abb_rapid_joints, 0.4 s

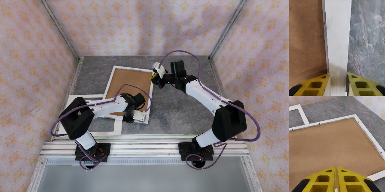R joints 23 89 66 -13 -33 -22, 366 -45 217, 40 77 -50, 89 -47 -1, 0. L joints -47 98 58 -51 -1 48, 181 91 32, 0 2 -100, -99 15 0, 17. Camera -112 3 852, 49 0 -87, 0 -100 0
T_ROB_R: MoveAbsJ [23.5,89.5,66.2,-13.0,-32.8,-21.6], vmax, fine, tool0;
T_ROB_R: g_MoveTo 0.0;
T_ROB_L: MoveAbsJ [-46.9,97.9,58.2,-50.7,-0.9,48.5], vmax, fine, tool0;
T_ROB_L: g_MoveTo 17.4;

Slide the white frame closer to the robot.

T_ROB_L: MoveAbsJ [-61.6,107.7,72.9,-54.1,0.8,27.5], vmax, fine, tool0;
T_ROB_L: g_MoveTo 0.0;
